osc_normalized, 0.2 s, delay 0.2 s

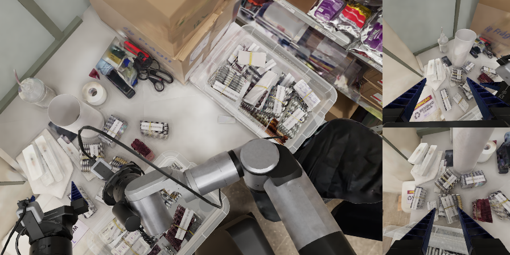R 409 129 115, 47 35 -81, 43 -89 -14, 57. L 431 259 239, 81 -10 -57, -13 -99 -1, 103. Camera 303 -71 1105, 13 -7 -99, -46 -89 0

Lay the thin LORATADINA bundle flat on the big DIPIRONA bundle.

[-0.005, 0.000, 0.009, 0.000, 0.000, 0.000, -0.12, 0.000, 0.000, 0.000, 0.000, 0.000, 0.000, -1.00]
